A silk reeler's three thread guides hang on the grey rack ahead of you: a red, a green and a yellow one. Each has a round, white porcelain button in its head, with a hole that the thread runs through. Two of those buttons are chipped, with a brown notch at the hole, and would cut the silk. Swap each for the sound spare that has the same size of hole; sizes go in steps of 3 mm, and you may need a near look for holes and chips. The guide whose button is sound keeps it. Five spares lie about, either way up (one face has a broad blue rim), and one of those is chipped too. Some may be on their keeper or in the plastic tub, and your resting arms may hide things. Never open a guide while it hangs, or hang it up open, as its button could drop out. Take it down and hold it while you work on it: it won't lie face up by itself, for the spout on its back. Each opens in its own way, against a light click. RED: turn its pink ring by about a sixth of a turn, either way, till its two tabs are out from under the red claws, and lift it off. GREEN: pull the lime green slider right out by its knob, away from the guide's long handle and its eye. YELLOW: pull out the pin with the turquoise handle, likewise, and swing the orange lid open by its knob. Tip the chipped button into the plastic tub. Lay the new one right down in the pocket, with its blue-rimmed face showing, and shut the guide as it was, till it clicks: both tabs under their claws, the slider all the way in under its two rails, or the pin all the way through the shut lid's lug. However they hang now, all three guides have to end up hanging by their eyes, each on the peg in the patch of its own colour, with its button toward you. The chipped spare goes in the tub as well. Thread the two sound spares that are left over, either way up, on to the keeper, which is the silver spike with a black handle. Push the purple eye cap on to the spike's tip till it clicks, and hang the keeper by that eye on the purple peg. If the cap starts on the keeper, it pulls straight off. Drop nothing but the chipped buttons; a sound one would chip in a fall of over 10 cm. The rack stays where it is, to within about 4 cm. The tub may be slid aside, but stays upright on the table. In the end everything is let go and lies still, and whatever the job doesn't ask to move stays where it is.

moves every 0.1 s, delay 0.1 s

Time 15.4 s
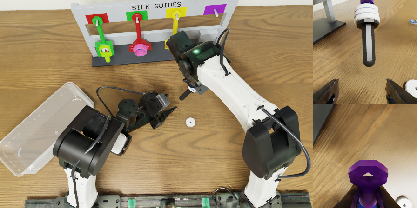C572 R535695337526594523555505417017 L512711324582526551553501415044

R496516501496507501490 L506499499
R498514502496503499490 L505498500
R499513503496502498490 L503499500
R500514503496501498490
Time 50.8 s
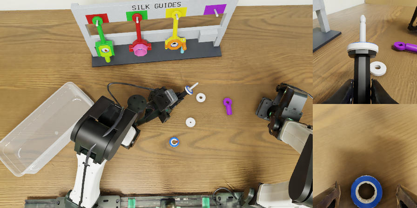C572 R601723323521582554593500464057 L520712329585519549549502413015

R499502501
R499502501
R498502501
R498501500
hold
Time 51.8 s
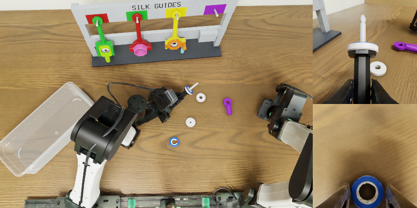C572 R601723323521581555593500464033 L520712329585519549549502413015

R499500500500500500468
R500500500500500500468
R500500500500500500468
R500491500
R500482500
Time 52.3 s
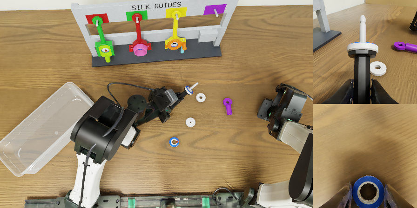C572 R601723323521581554593500464033 L520712329585519549549502413015

R485465505499497505490
R472450516499495510490
R454442532502492518490
R439442542504491524490
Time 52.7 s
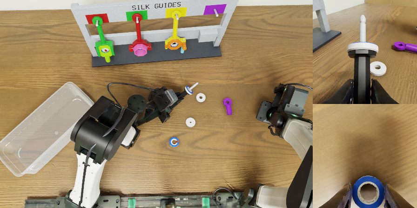C572 R593716320510589544595505468033 L520712329585519549549502413015

R428449540501490530490
R423454536499490533490
R421458534497490535490
R418460531495490536490
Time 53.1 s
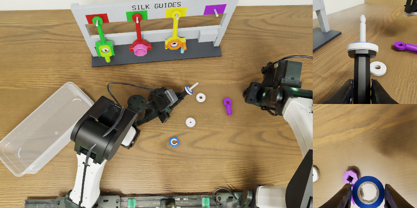C572 R574705328482590539593528477033 L520712329585519549549502413015

R420460529494490536490
R422460527494490535490
R433472521496492528490
R442484515497494522490
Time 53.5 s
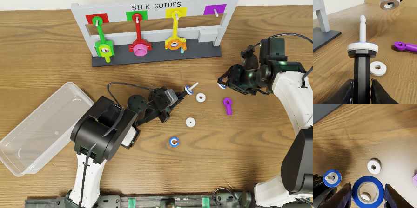C572 R549696337447581526580558483033 L520712329585519549549502413015

R459493509498497514490
R472496509500499509490
R484493507501500505490
R489494504500500504490
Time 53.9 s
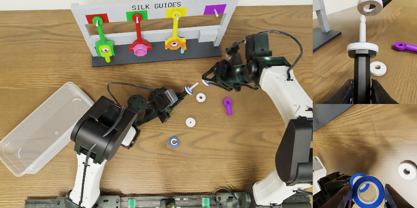C572 R540697339439576523574565484033 L520712329585519549549502413015

R491495503500500503490
R492495503
R492495503
R492495502
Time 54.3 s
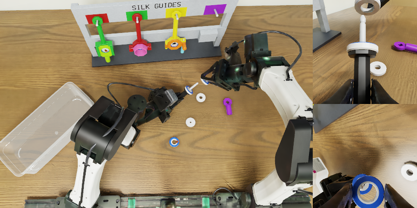C572 R539697339438575523574565483033 L520712329585519549549502413015

R494496503
R496496503
R498496503
R499496503
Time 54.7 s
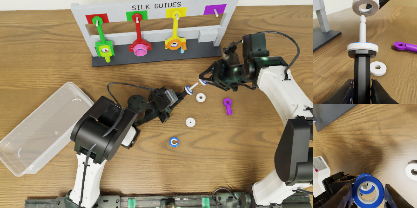C572 R538697338437574522573567483033 L520712329585519549549502413015

R500496503
R500497502
R500499501
hold
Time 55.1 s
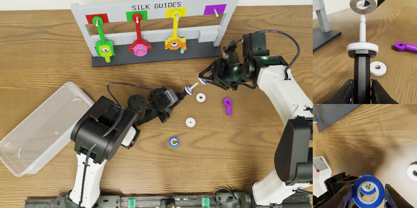C572 R538696339437574523572567484033 L520712329585519549549502413015

hold
R498502499
R495504498
R494506496
R495508493497500500490
R499509492496500500490
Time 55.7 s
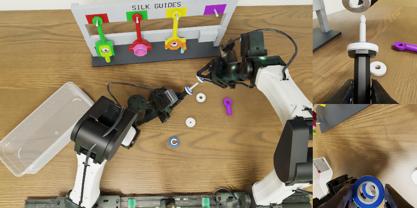C572 R536695340436573525572568486033 L520712329585519549549502413015

R501510492496500500490
R501509492497500500490
R501509492497500500490
R499511491497500500490
R497513490496500500490
R498512490496500500490
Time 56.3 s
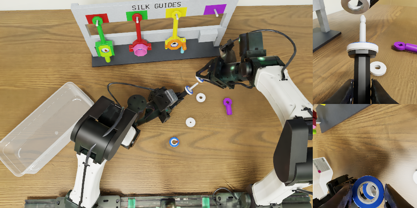C572 R535696340436573524572568486033 L520712329585519549549502413015

R499509492497501500490
R500509493
R500508493497501500490
R500507492
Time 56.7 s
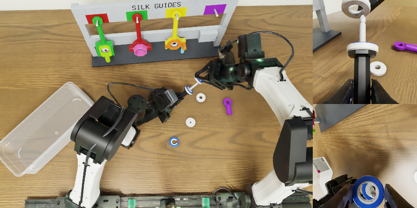C572 R535697340436573524572568485033 L520712329585519549549502413015

R501507493
R501505495
R500501497
hold
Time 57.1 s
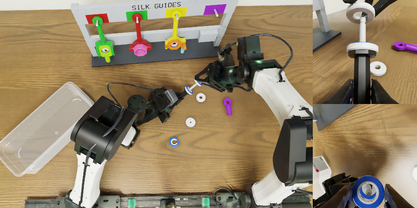C572 R535699338436573523572568483033 L520712329585519549549502413015

hold
hold
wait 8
R498501499
R495504498
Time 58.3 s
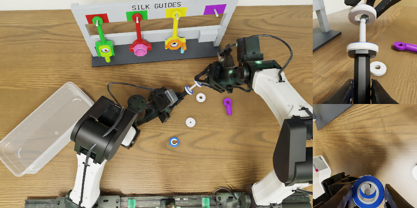C572 R535699338436573522572568483033 L520712329585519549549502413015

R492506496
R492508495
R492508495
R493508496
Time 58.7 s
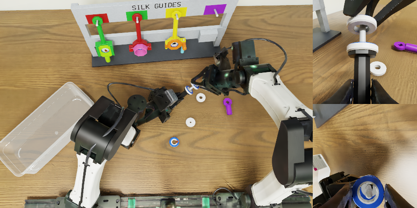C572 R532701336435573522572568484033 L520712329585519549549502413015

R494508496
R495507497500501498490
R497504498
hold
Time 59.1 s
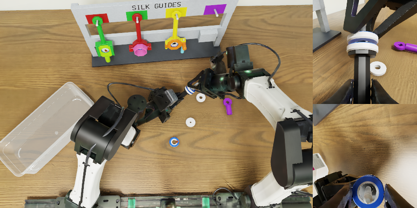C572 R529704334436574522572567484033 L520712329585519549549502413015

R502499502
R502500502
R502500502
R501500502
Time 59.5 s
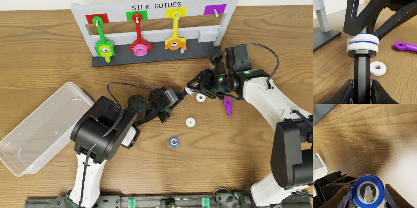C572 R529704334436574522572567484033 L520712329585519549549502413015

hold
hold
hold
hold
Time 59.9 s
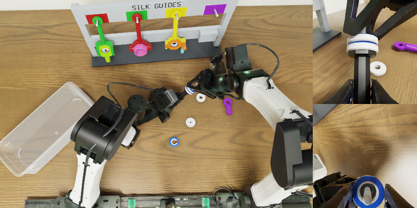C572 R529704335437574523573567484033 L520712329585519549549502413015

R500499500500500501526
R500499500500500501526
R500499500500500500521
hold
hold
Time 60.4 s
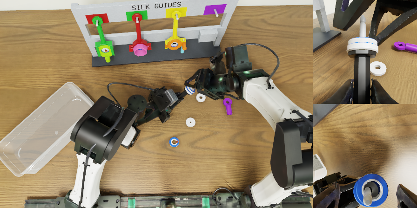C572 R529704335437574523573567484057 L520712329585519549549502413015

hold
R509492499500501500500
R517485499
R534473492496495491484
R550464490493489482484
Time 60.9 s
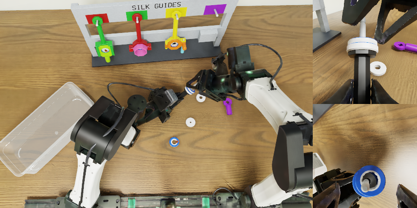C572 R533702329439578515574563477049 L520712329585519549549502413015

R557476494492478470492
R561499495490470462500
R562537492484467458500
R565559487480468456500
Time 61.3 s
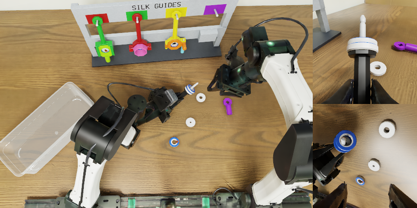C572 R547693325460592494591539484042 L520712329585519549549502413015

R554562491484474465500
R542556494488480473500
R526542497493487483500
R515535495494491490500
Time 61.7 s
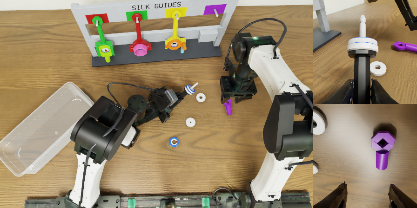C572 R561710322494597475600507501042 L520712329585519549549502413015

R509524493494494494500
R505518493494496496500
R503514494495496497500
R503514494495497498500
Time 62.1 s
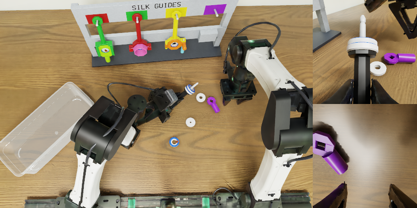C572 R563714322500597474600501505042 L520712329585519549549502413015

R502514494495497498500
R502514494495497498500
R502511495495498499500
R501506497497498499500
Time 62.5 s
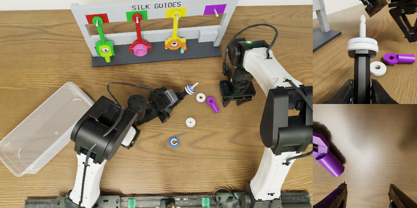C572 R564717321502596471600500507042 L520712329585519549549502413015

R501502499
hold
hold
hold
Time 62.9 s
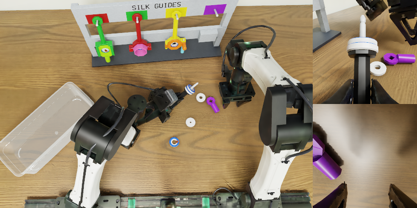C572 R564717321503595470600499508042 L520712329585519549549502413015

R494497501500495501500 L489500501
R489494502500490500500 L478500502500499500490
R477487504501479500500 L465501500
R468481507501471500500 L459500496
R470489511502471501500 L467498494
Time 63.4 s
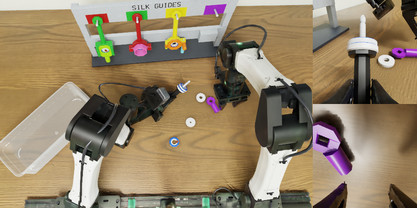C572 R557715320509595470596500526042 L509714331583520551552499415015

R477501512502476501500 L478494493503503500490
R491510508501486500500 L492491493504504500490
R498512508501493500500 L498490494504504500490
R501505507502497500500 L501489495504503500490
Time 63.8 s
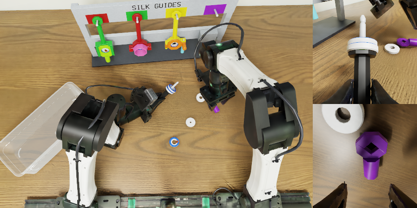C572 R551717322514595472589500545042 L504715330584521550551499414015

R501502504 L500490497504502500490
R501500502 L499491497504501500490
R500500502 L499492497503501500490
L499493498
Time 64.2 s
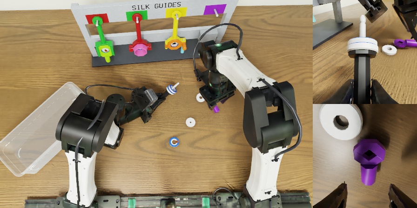C572 R551718322514595473589500546042 L504714330585520549550500413015

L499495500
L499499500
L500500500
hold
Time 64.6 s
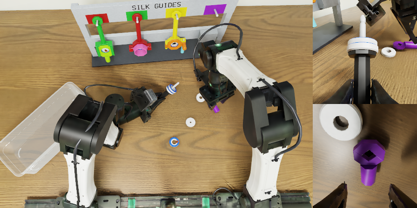C572 R551718322514595473589500546042 L504713330585519549550501413015

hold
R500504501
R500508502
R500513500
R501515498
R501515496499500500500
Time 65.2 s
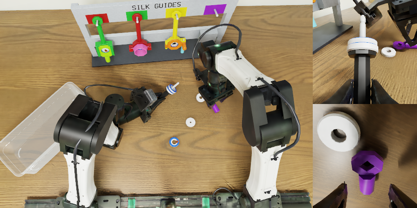C572 R551721324514596475589499546042 L504713330585519549550501413015

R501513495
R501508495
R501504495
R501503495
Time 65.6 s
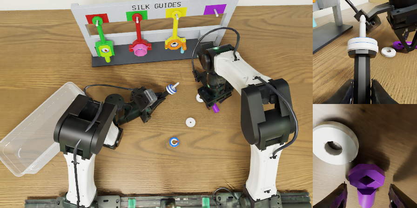C572 R551724324514596475589499546042 L504713330585519549550501413015

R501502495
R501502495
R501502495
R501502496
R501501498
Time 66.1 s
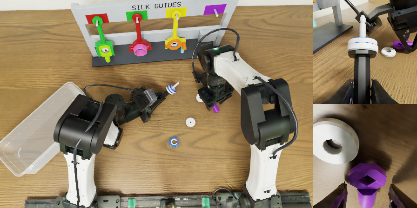C572 R551724323514596474589499546042 L504713330585519549550501413015

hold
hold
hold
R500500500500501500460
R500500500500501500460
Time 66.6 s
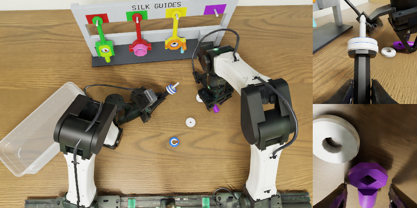C572 R551724323514596474589499546017 L504713330585519549550501413015

R500500500500501500483
R500500500500501500483
R500500500500501500483
R500491500
R500483499
R508464504505508499490 L510500499
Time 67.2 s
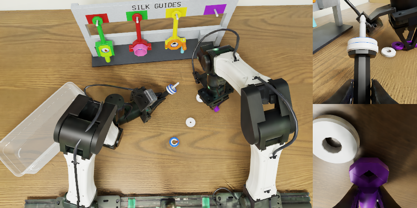C572 R551724323514595473589500546017 L504713330585519549550501413015

R515446511510515499490 L521500498
R524432524521529497490 L534499499
R533426534529541495490 L542498503500500499490
R527432534531549493490 L534499506
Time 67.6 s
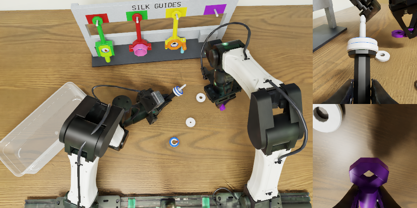C572 R556713323513596476595496532017 L512712328586518548548503412015

R517440530530553492490 L523504507498497499490
R502450527530555492490 L510509506496496500490
R493453528531557492490 L504512505496497500490
R480457529532557493490 L502512504496498501490
